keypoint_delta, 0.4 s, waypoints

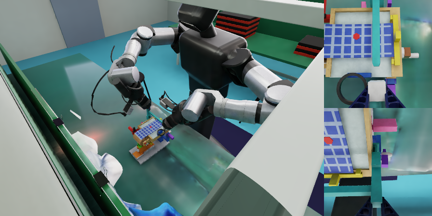R -76 633 724, 27 93 24, -67 0 74, 12. L 23 650 614, -40 81 43, 73 1 68, 19. Camera 871, 0 65 76, 100 0 0

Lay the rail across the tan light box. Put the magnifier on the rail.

R499505499491500510506500493 L500500500486500488514501513
